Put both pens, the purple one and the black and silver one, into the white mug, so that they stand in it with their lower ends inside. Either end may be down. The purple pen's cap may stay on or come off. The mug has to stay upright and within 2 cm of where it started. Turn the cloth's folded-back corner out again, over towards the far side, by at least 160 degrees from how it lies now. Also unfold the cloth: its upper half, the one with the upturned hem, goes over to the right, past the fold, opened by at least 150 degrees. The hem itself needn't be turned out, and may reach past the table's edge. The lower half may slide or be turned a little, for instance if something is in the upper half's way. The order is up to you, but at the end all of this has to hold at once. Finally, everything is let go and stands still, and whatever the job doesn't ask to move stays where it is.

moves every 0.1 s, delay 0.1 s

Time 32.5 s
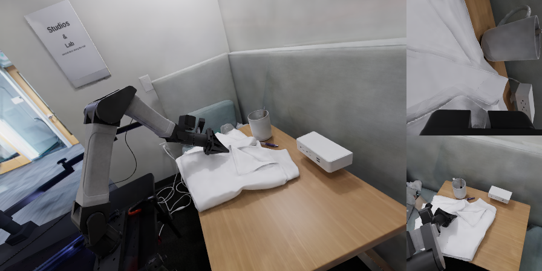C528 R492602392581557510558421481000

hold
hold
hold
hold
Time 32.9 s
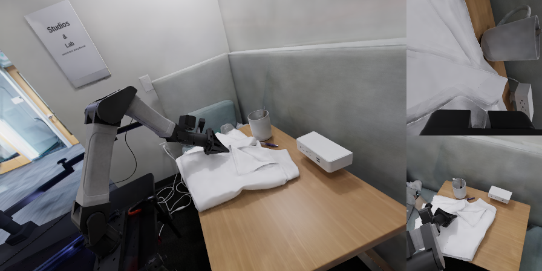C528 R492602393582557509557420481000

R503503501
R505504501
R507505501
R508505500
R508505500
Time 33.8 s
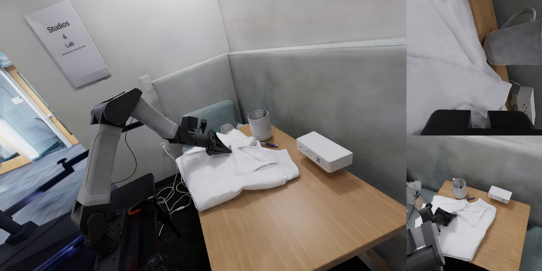C528 R494604394582556510557420482000

R504501498
R504501498
R504501498
R503501498
hold
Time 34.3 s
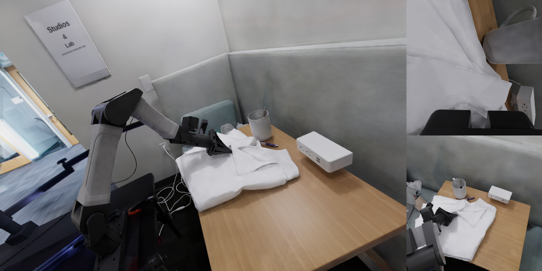C528 R495605394582556510557420482000

hold
hold
R502500498500501500500
R504500495
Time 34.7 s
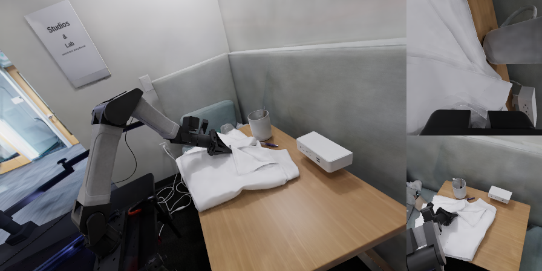C528 R495605394582557510558420481000

R506499492500503500500
R507500491499503500500
R504499491
R502499491
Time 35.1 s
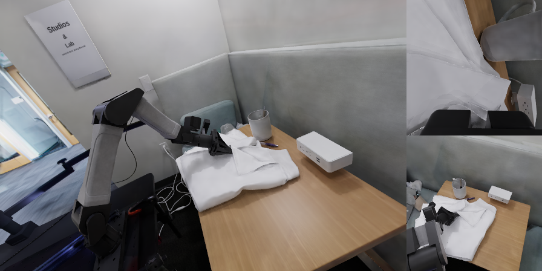C528 R497605392582557509557420480000

R500499487499499500500
R498498482
R497497476498498501500
R498489477
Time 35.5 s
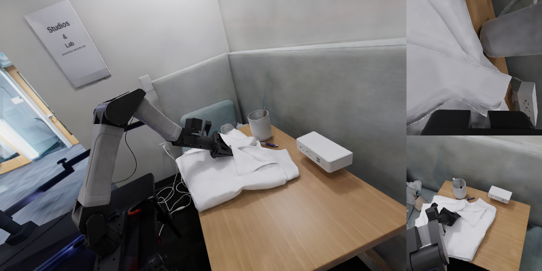C528 R498606389582556509557420480000

R501481481500499501500
R504476485500499501500
R508470492501499501500
R510469495501499501500
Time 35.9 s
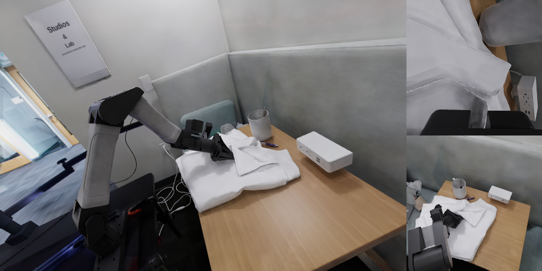C528 R499605383580559508559421482000

R515470498501499501500
R519470504502499501500
R522469511503499500500
R523468516504499499500
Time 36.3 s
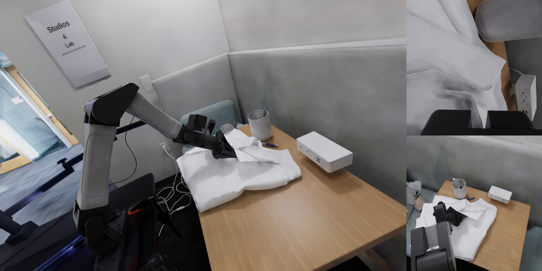C528 R502602380577563506563424485000

R523472518504500499500
R521479518504500500500
R519488517502500501500
R517499514
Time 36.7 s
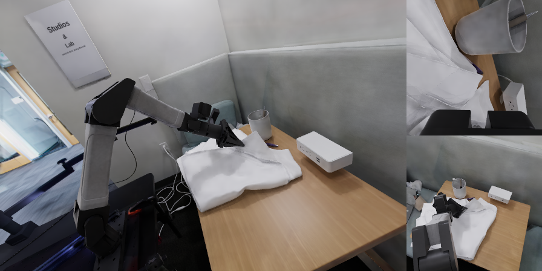C528 R510594386577563509563425482000

R514509512499500503500
R513512510499500504500
R511500509
R509488507
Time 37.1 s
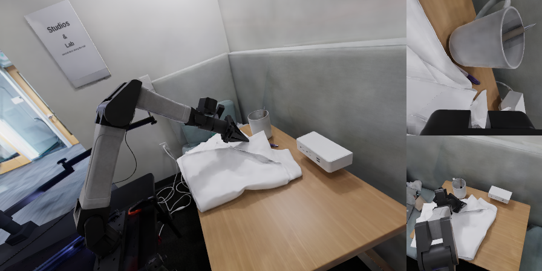C528 R515595391576565509565426483000

R506473506
R503465505
R501471503
R502473504503501497500
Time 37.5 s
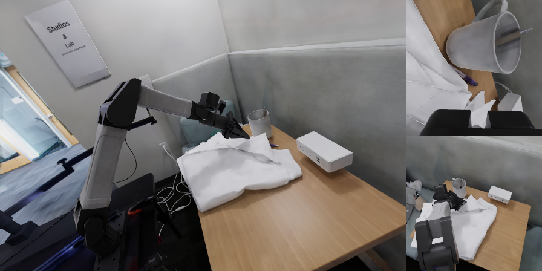C528 R516592392573568507568428485000

R503475504504501497500
R502475503503501497500
R502475504503501497500
R502476503504501497500
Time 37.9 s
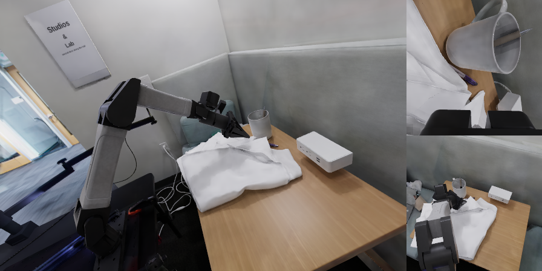C528 R516591392573568507568428485000

R503477504504501496500
R502482503503500497500
R501492501
hold
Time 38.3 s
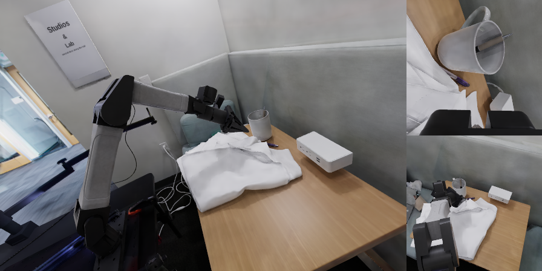C528 R517585393575565509566427483000

R499504500
R499504500
R499504499
R499504499
R499504498
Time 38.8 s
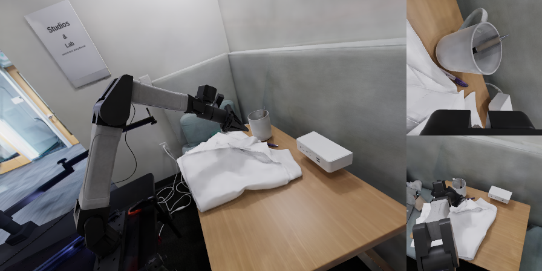C528 R517584393575565509566427482000

R499504498
R499504498
R498504499
R498504499
R499504498
R497503498502504501540
R496503499504507502540
R492501500508511502531
R491498502511514502510
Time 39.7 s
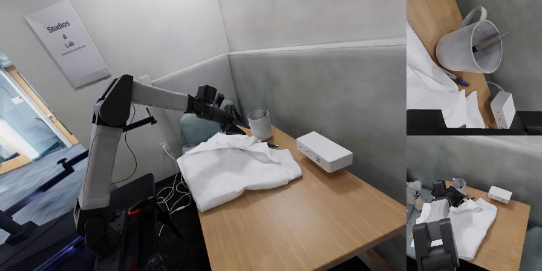C528 R516585392575566508566428478036

R489495506515517501500
R486492511517519500500
R481491515519520500500
R479491516520520499500
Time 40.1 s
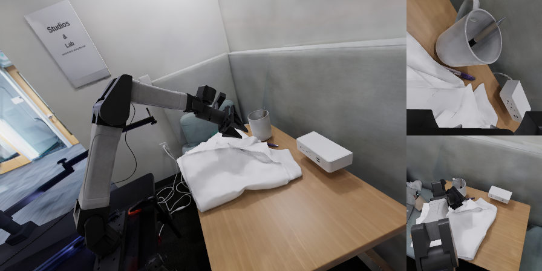C528 R512587391573568503564434460041

R476491516520521498500
R474490516520522497500
R472490516520522497500
R471489517521522496500
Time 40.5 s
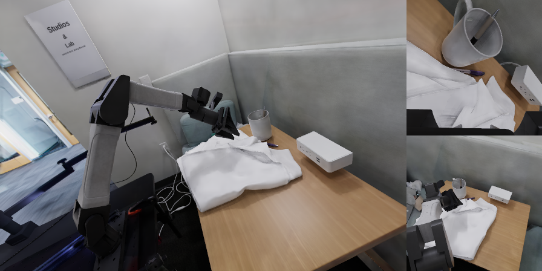C528 R503589395572569499554442439041

R470491516521522496500
R468493514521523496500
R467498512520523496500
R468501511519522496500
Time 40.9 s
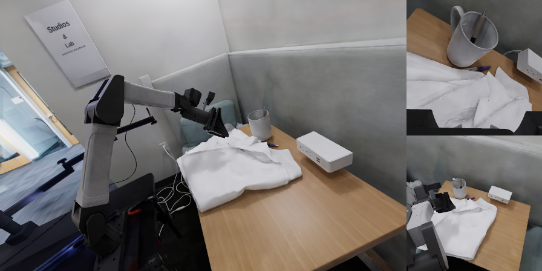C528 R494588401573568497539455420041

R470502510519522495500
R473501509519521495500
R482498506515516495500
R485498505514515495500
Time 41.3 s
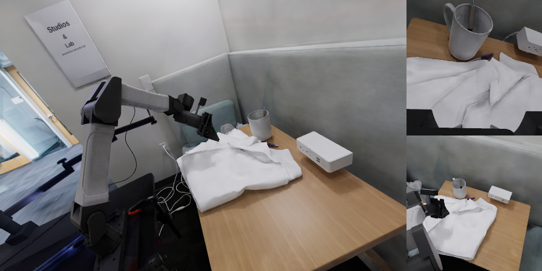C528 R484591404575566494520468407041

R486497504513515495500
R486497503512513496500
R487499504512512496500
R488500503511511496500
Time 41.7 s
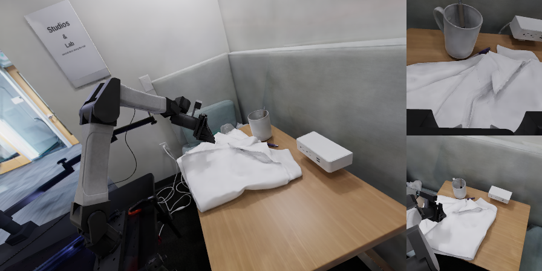C528 R480592406576565491507479402041

R490499502511511496500
R491499501509509496500
R492500500509510496500
R493500500510510495500
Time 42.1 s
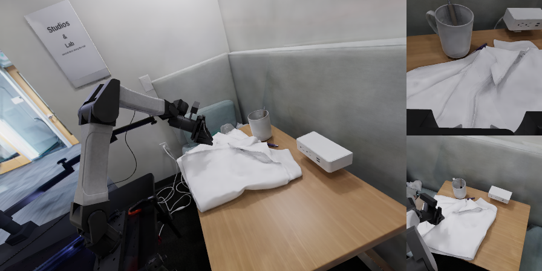C528 R478594407577563490496489401041

R493501501511511495500
R494500500508508496500
R497497501506505497500
R498497500502502498500
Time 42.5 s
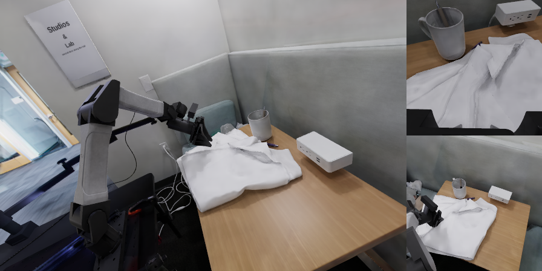C528 R476594407578561489487498401041

R498497500
R498496500
R498497500
R498497500
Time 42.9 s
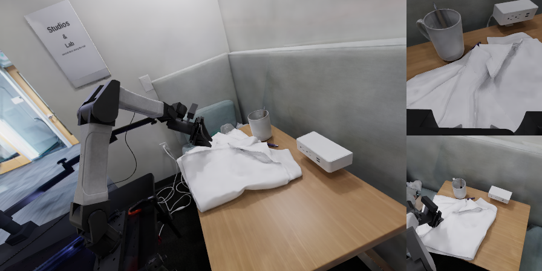C528 R476595407579561488485500401041

R498497500
R499497501
R500497501
R500498501
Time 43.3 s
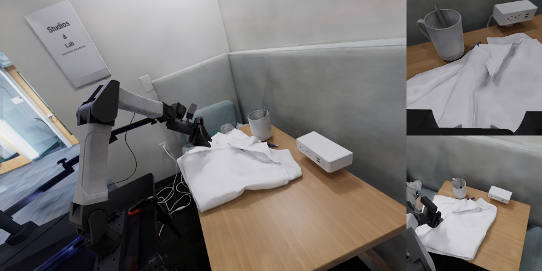C528 R476594407579560488485500401041

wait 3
R500504500
R500508501
R500515501
R499521499
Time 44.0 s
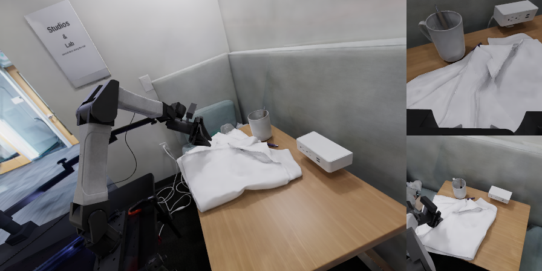C528 R476594408579560489485502401041

R498522497
R497526494497500502500
R497529494496500502500
R496532493495500502500
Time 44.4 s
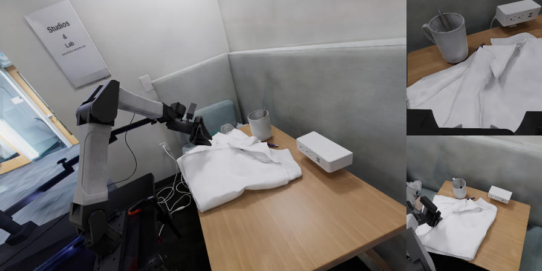C528 R477594409580559491485505401041

R496531493495500502500
R496534492494500503500
R496535491494500503500
R497535492494500503500
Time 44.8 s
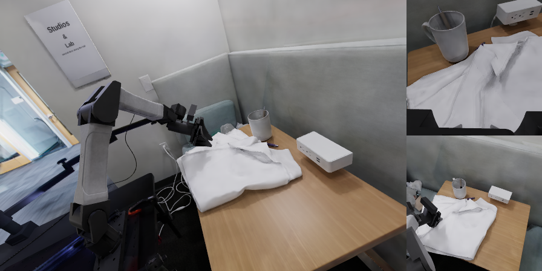C528 R476596410580559492486506401041

R497533492494500503500
R496531491495500503500
R497527492495500502500
R497526492495500503500
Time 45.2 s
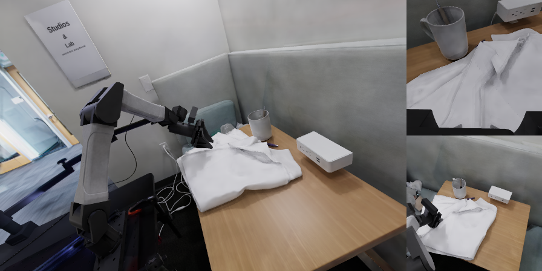C528 R476598410580559491486505401041

R497525492495500503500
R497525492495500503500
R497522493495500502500
R498514495497500502500
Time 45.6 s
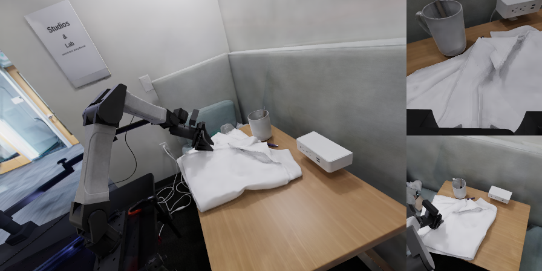C528 R476602408580560490485502401041

R499505498
hold
R500500500500500500460
R500500500500500500460
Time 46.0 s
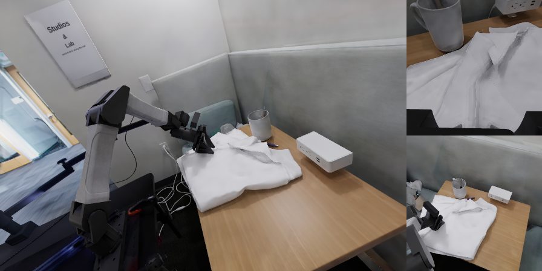C528 R476605408579560489485500401033

R500500500500500500475
R500500500500500500487
R500500500500500500487
R500500500500500500487
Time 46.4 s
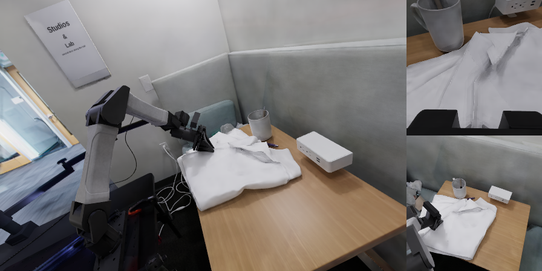C528 R476605408579560489485501401013

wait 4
R499494500503500501490
R498487499506499501490
R497476498511499502490
R495465499514498504490
R495450501520497504490
R499437502525498503490
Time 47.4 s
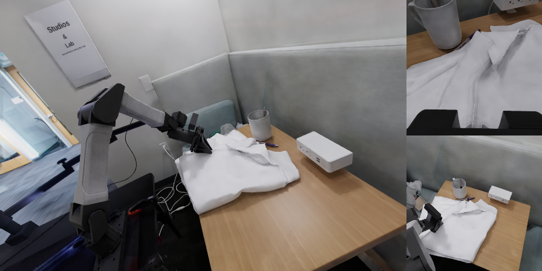C528 R473603405578563494487506401013

R500431499527497503490
R499433496528497504490
R499437491528496504490
R499440488527495504490
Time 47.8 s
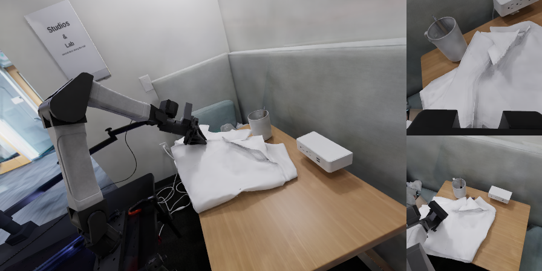C528 R472585402575565511487530406013

R500443483527495504490
R501444481527494504490
R502446477527494504490
R503447475527494503490
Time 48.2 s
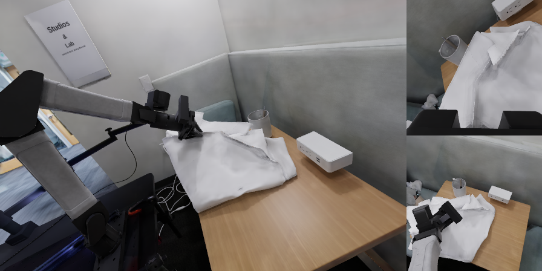C528 R474570394572563528486553417013

R503450472527494503490
R502452470527494502490
R501457470526494502490
R500461471524494502490
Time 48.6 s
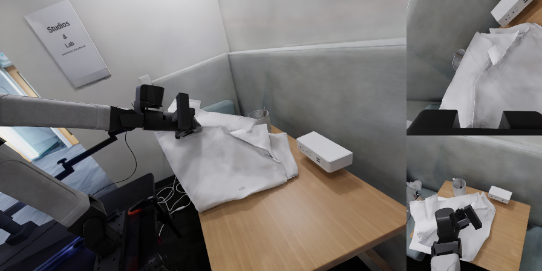C528 R478558381570557544483572433013

R498468480520494501490
R497470479519494501490
R498471475520494501490
R497474481516495500490
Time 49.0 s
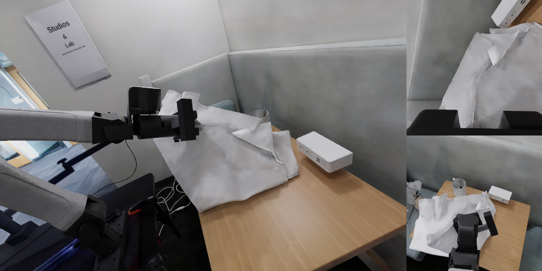C528 R480552370568550554480583448013

R496476480516495500490
R497478474516495500490
R496479481513495499490
R497481478513496499490
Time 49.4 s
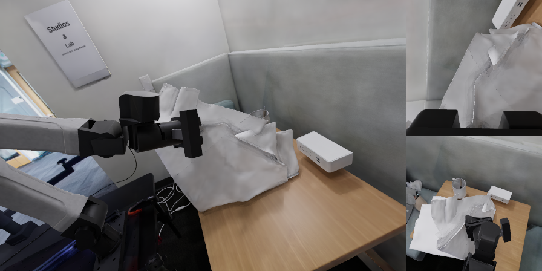C528 R483548361566543561478589461013

R498482473515496500490
R500483465517496500490
R501484464518495500490
R496489481513494500490
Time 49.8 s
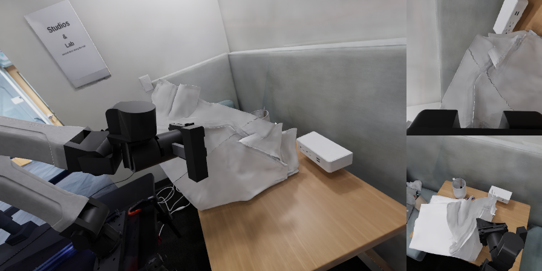C528 R485545351567537564476593472013

R495491481513493501490
R497490475514494500490
R498491479511495500490
R498493477510496500490
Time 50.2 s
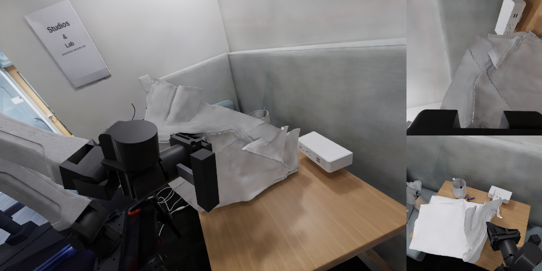C528 R487545339566528569473595486013

R500492473510497499490
R500492478508497499490
R501493478507498499490
R503493479506498499490
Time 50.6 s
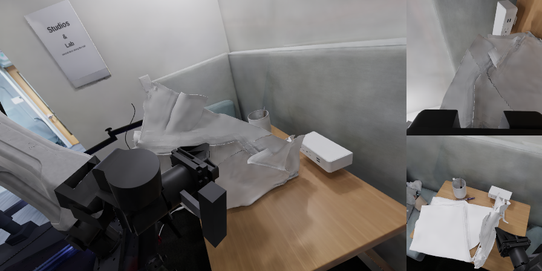C528 R487547331566524571470595495013

R505495476506499499490
R504493484503499499490
R503494487502499499490
R504494488502499498490
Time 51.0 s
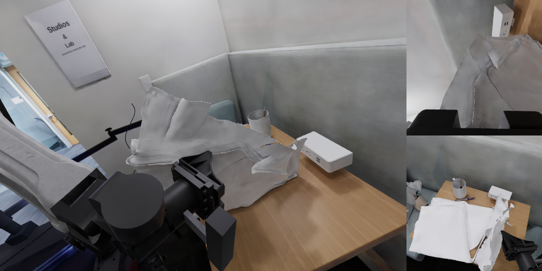C528 R488548325566522572468595501013

R504496486502500498490
R504496488
R504496490501500499490
R505496490
